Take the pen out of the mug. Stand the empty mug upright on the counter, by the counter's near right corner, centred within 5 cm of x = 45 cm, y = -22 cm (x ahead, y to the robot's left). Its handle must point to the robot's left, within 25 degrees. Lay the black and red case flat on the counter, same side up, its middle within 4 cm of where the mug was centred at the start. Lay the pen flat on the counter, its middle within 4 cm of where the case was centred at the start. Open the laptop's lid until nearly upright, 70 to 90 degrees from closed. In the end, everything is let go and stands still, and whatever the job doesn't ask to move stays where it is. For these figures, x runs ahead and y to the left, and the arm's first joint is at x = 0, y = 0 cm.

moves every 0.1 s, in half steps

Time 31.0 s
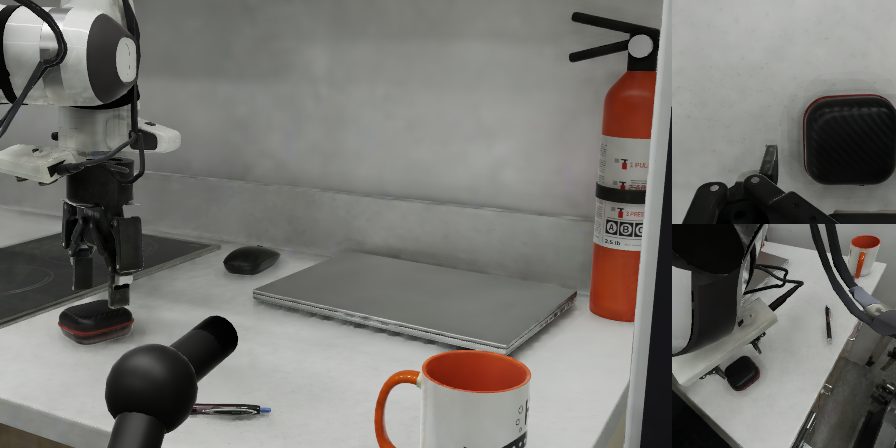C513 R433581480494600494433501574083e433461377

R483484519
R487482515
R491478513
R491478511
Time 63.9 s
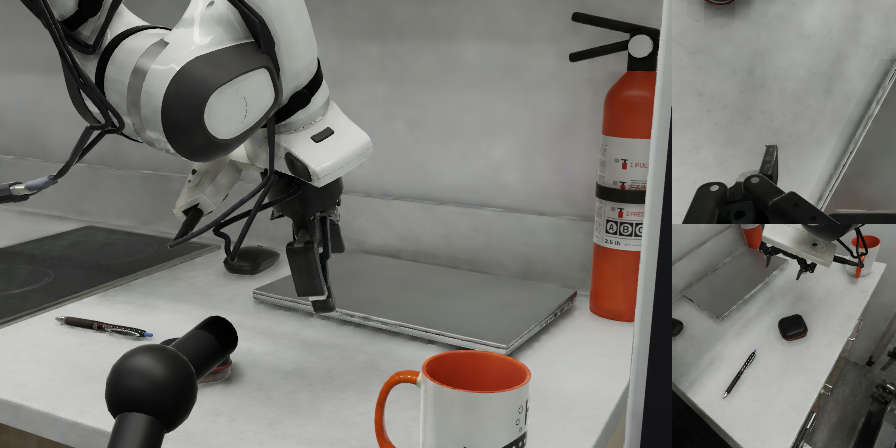C513 R501570462520589541513456589083e432452357

R546516585506538494500
R541516569508530495500
R541518571517528493500
R541520571527528492500
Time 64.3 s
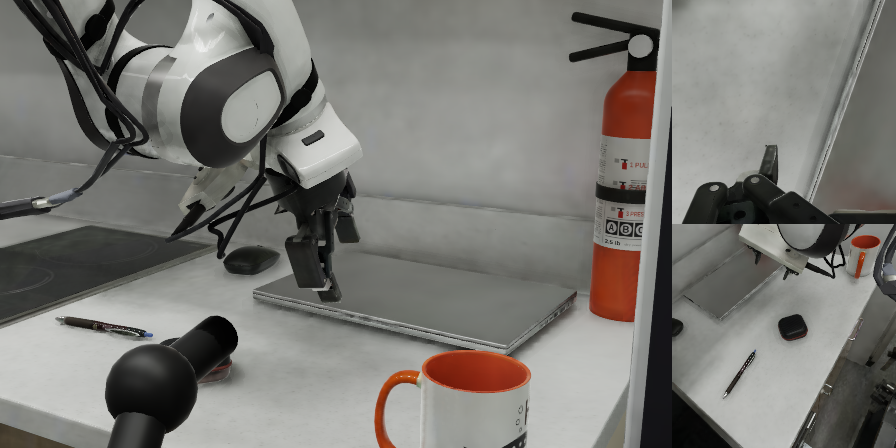C513 R504569471528585544525450583083e433455365

R541518577535532492500
R538520583538534495500
R540534585538532497500
R542544583534528498500
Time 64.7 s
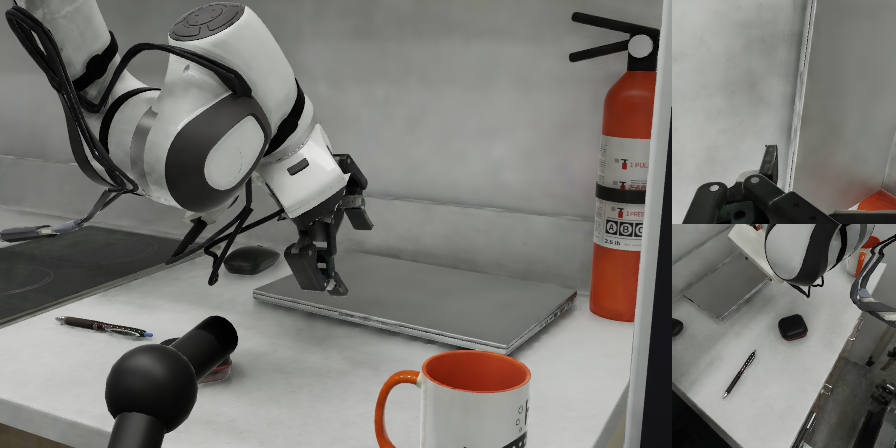C513 R507569480538575555534434567083e434459373

R540546565524520500500
R536554553516514501500
R531554544510508503500
R527550538506506504500
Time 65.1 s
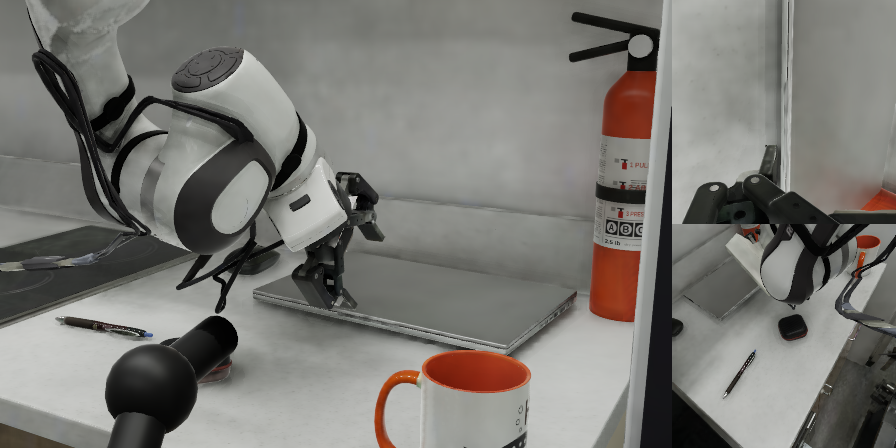C513 R511574486541570558537429560083e439464380

R524548536504504504500
R520542533
R516536529
R516534529
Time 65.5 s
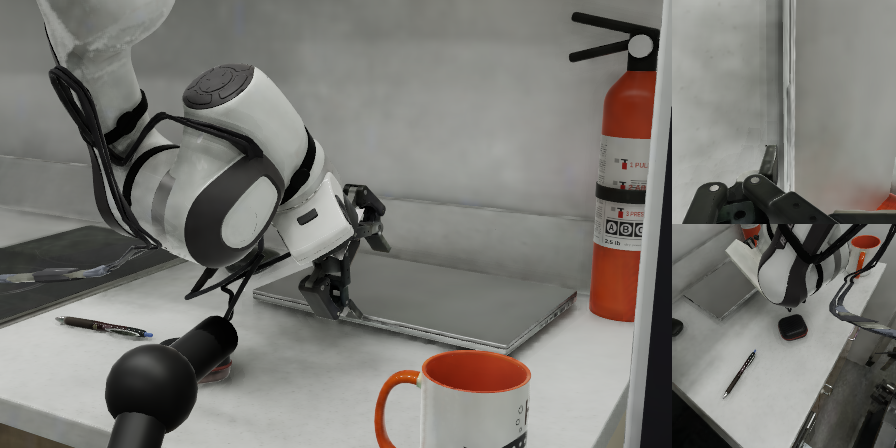C513 R512578488541570558539429559083e441467382

R516532529
R518532531
R518532531
R516528529
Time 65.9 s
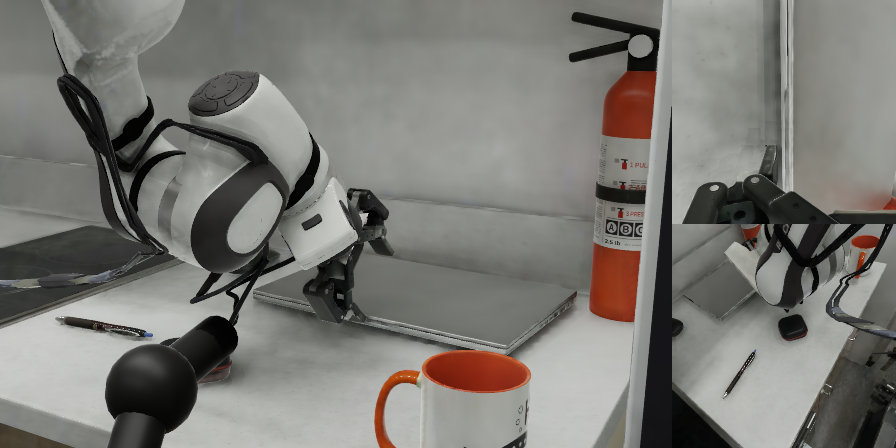C513 R514579489541570558539429559083e442469384

R512526525
R511524521
R509522519
R509522517
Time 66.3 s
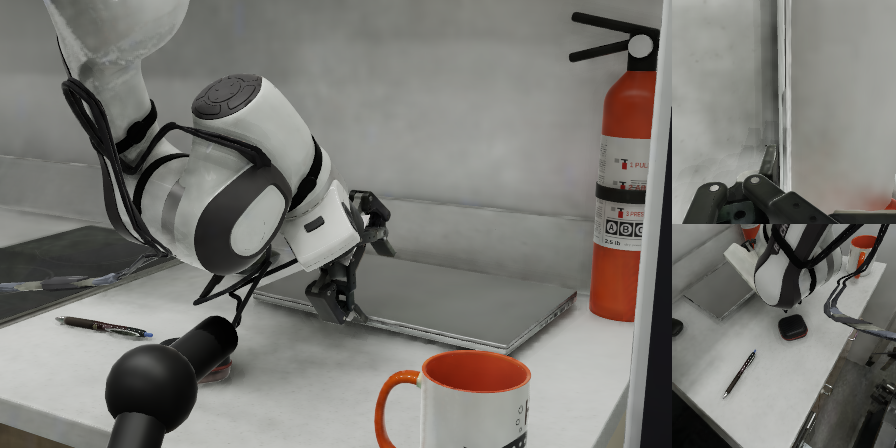C513 R514580490542570558539429558083e443470385

R509520517
R507520515
R505514510
R504508506
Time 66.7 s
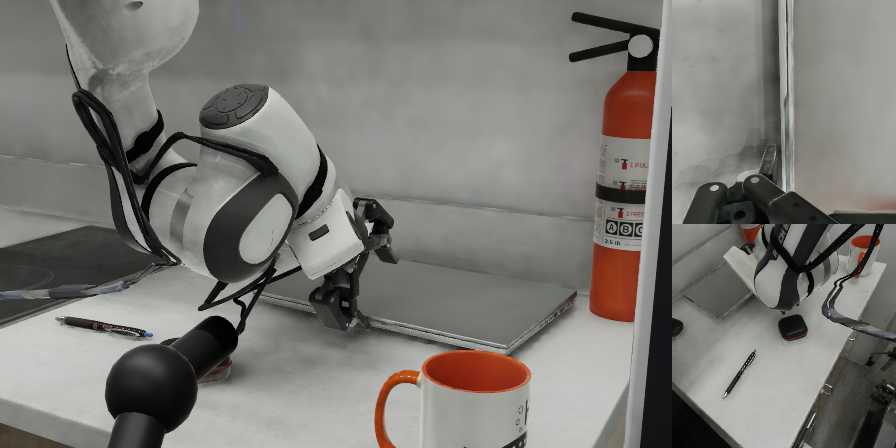C513 R515583492541570558539429558083e444472386

hold
R498496500
R498494498
R498496498
R498496496
R498496496
R498496496
R498498496
R498498496
R498498496
R500498500500498500500
R502500504
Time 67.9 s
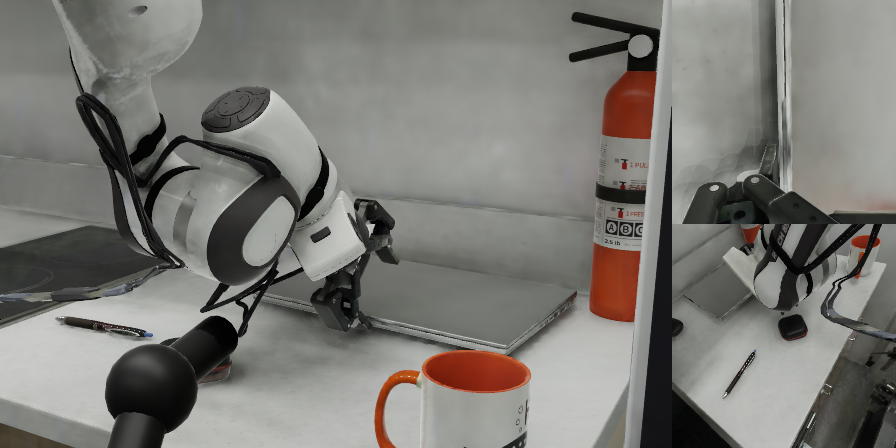C513 R515583493541570559539428558083e445472387

R504500506
R507500511
R507498513
R509496517
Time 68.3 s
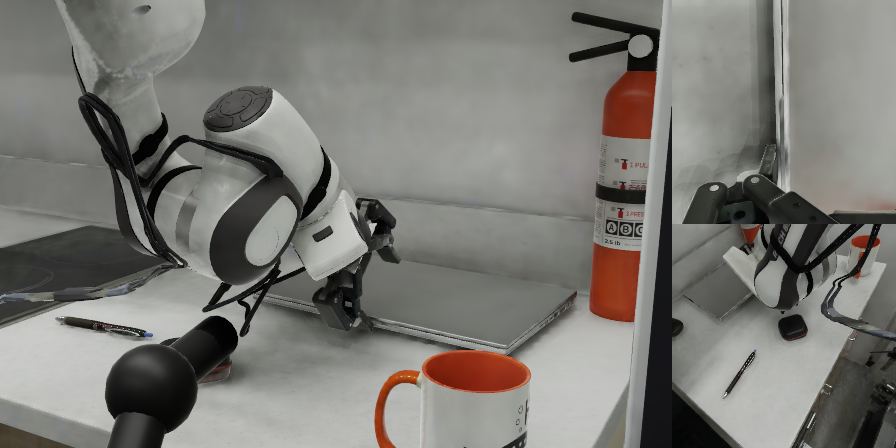C513 R516583493541570559539428558083e445472387

R509492519
R511486521
R512480523
R514474525
R516468527
R516460529
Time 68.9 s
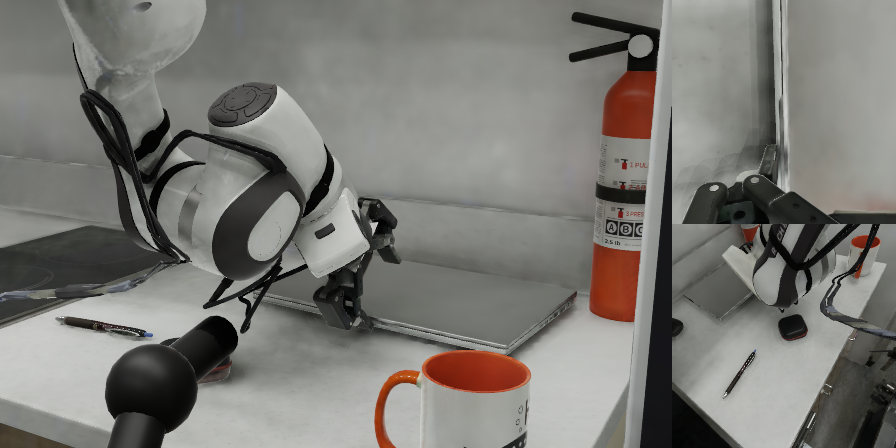C513 R516583493540571558540430559083e445472386

R516452529
R516446529
R516440527504498496500
R514436525504498496500
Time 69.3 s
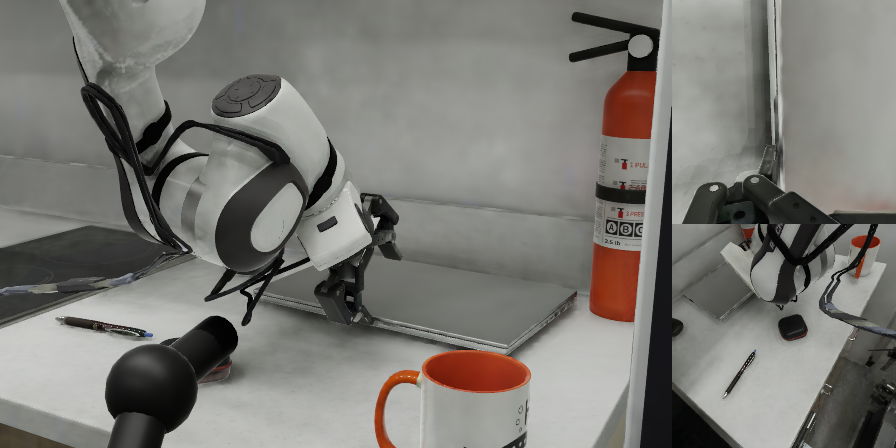C513 R516581493539572557540431560083e445471386

R512434523504498496500
R509434519504498496500
R507436515504498494500
R503438510504498494500
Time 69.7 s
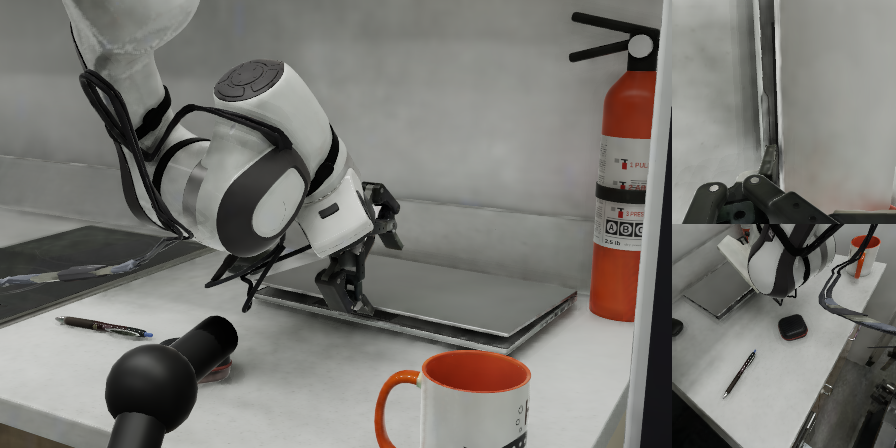C513 R516578493539572558541431559083e444470384

R500446504504498494500
R496454500504498494500
R491470491
R485488481
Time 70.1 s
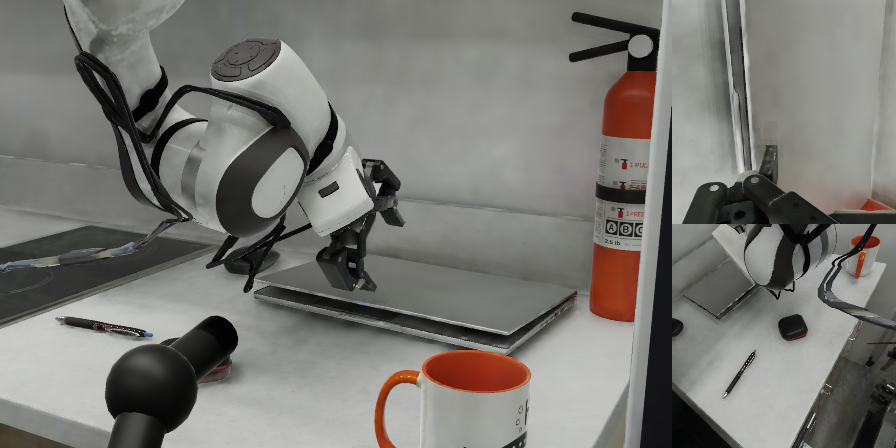C513 R517571494540570560540428557083e443467382

R485498479
R485502481
R487500487
R489500491
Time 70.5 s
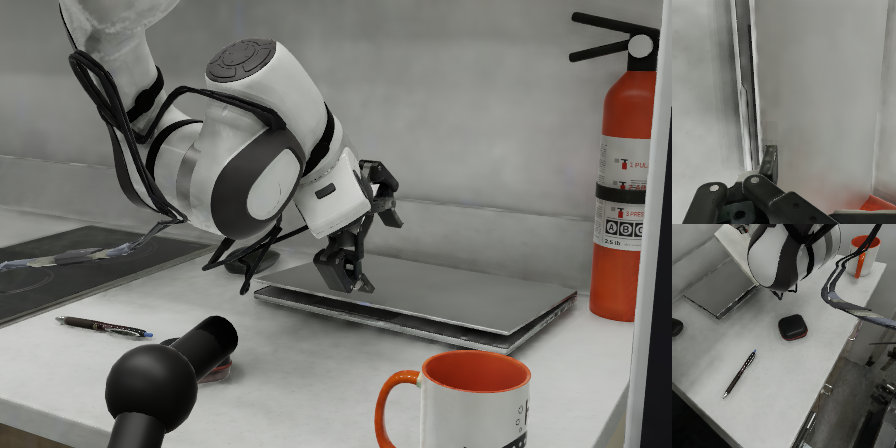C513 R516571493540570560540428557083e442467381

R490498493
R490498493
R492498493
R496498494
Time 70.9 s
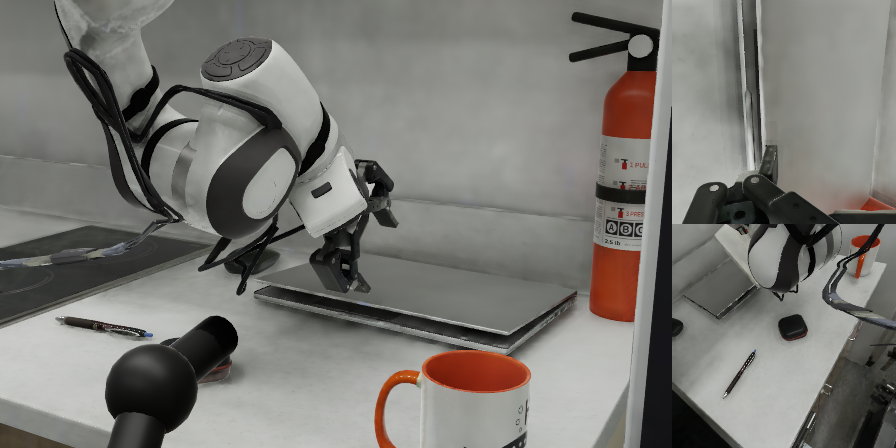C513 R515571492540570560538428558083e442466381

R500500494
R502500496
hold
hold
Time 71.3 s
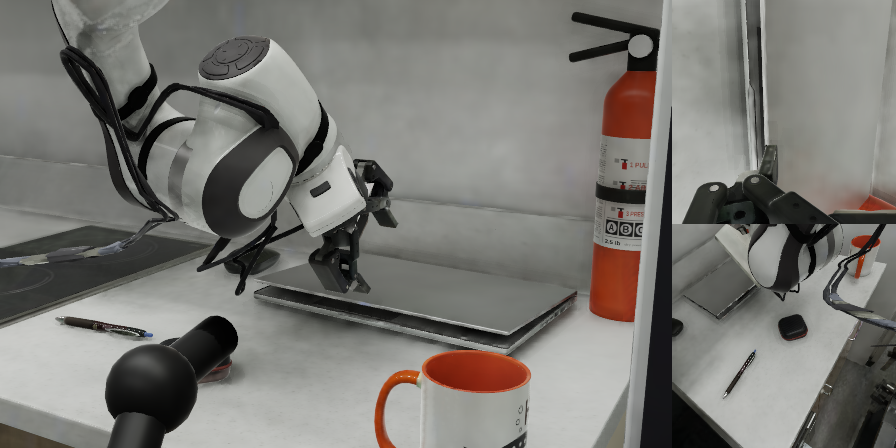C513 R515571492540570559538428558083e441466381

hold
hold
R502530502
R502560502
R504570504
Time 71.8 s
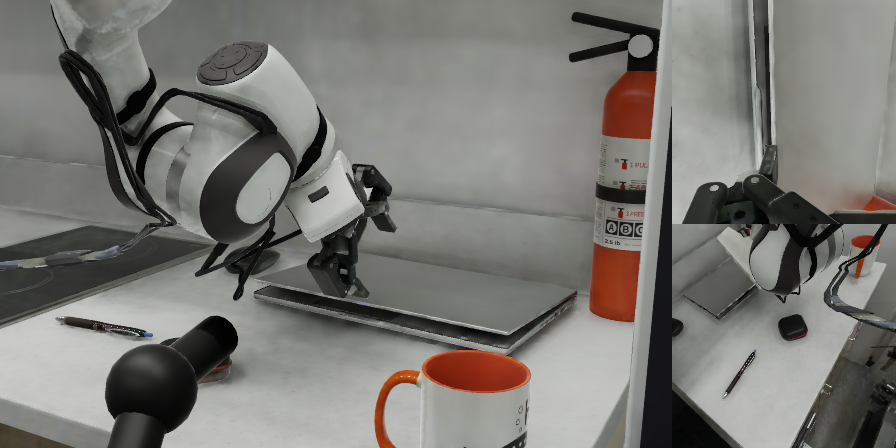C513 R514574491540570559538429559083e442466381

R507560511
R513542517
R524522534
R533510550
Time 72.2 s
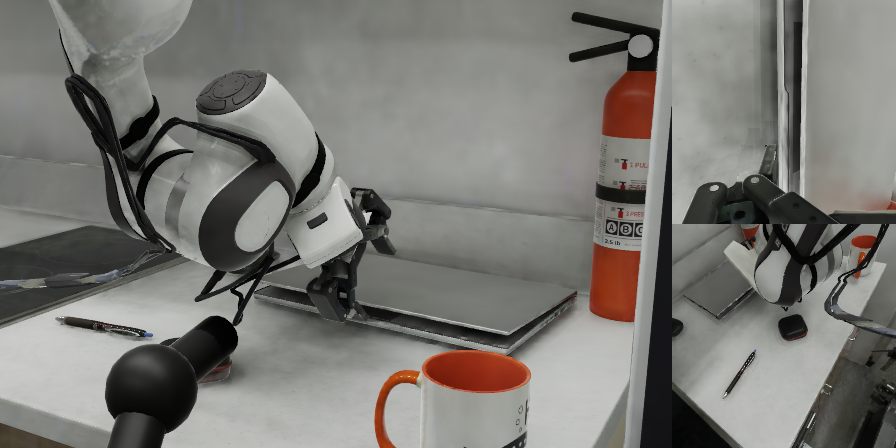C513 R514579491541570559538429559083e443469384

R531506548
R525512540
R520514527
R516512523
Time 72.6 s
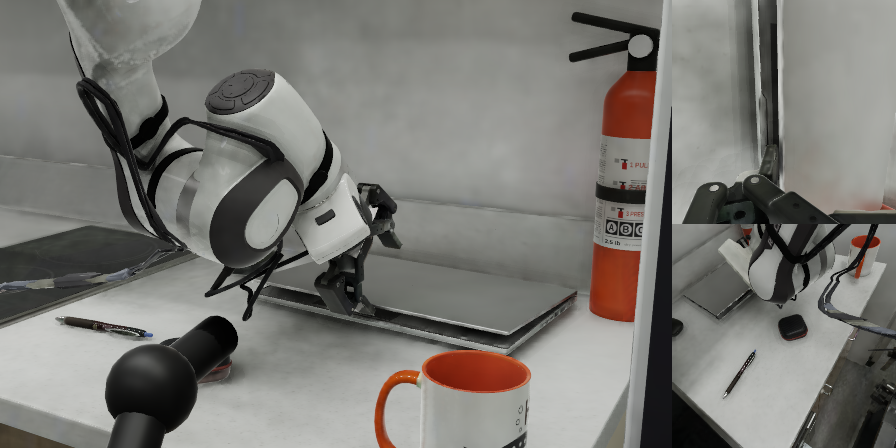C513 R516578494541569559538428558083e444471385

R516506523
R518502525
R520484527504500500500
R522466532506500498500
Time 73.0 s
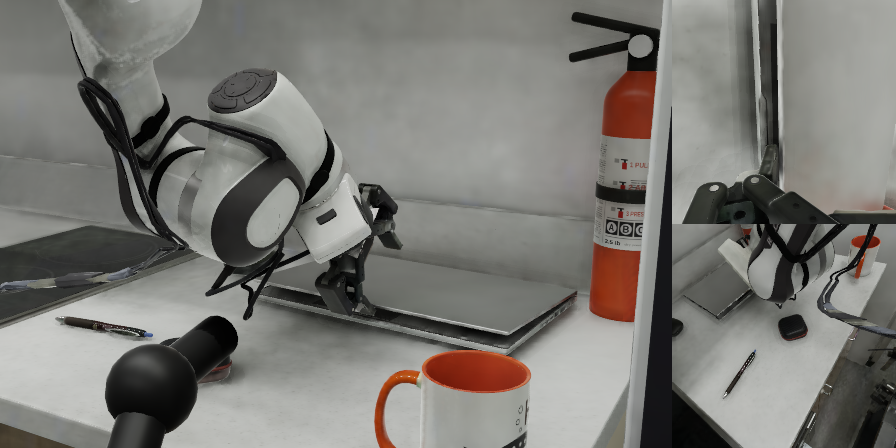C513 R516579494540570559538428558083e444471385

R524442534508500495500
R527418538513500493500
R531382544515500491500
R533352548517500489500
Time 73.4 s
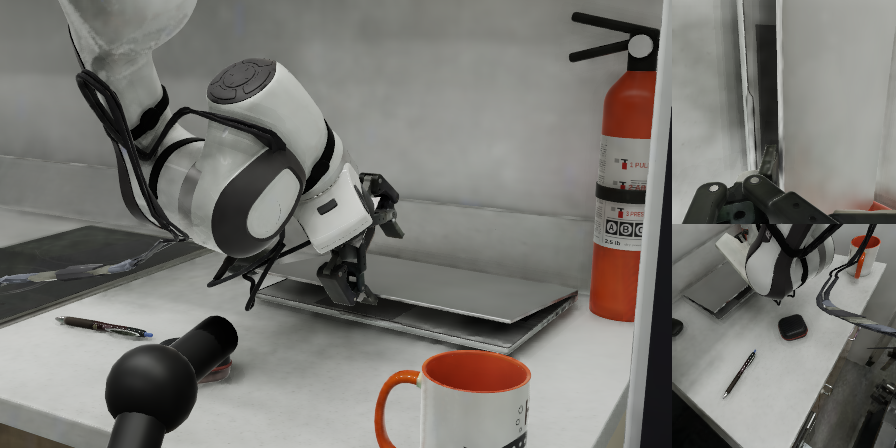C513 R517573495542568560537427557083e443469384

R538338559517494491500
R530370552513492493500
R534378559512488495500
R539390569510484495500
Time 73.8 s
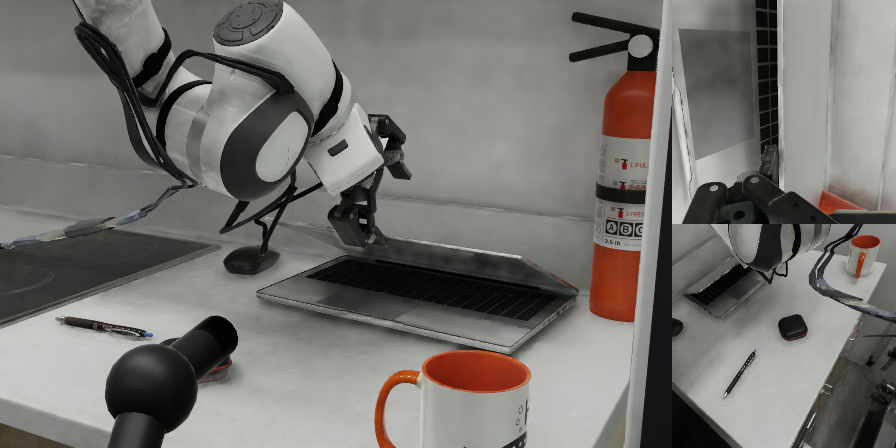C513 R520557500542563565534423554083e443465379

R547392579508480497500
R556394594506478496500
R563396603506478496500
R569406609506478496500
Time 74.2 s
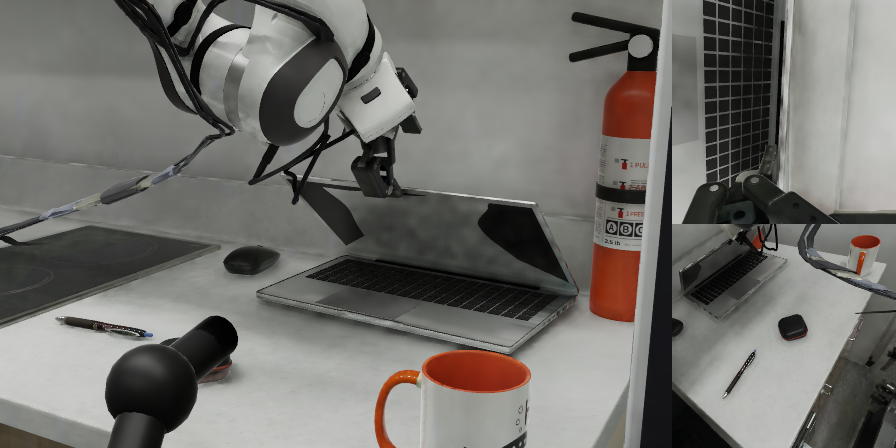C513 R524543508535563570528422556083e449465376

R572418613506478496500
R576434616506480496500
R578446618508480497500
R569464599508486499500
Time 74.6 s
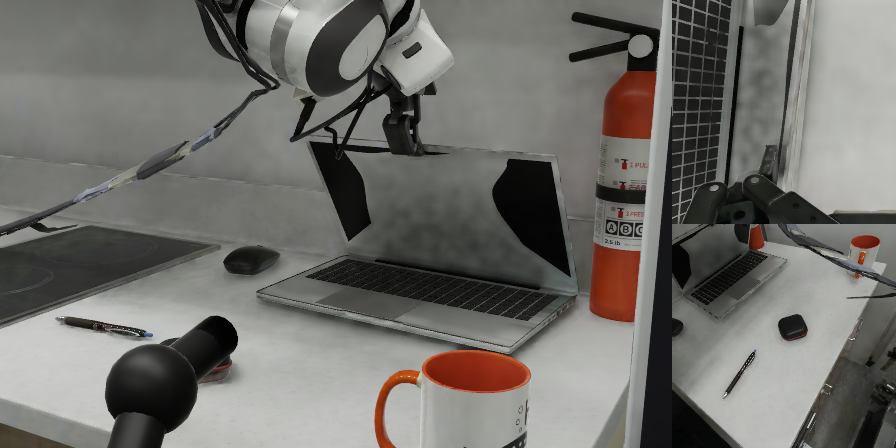C513 R531533520529562573521421558083e455470378

R566476593508488499500
R564484587506490498500
R561490578504494498500
R557494568
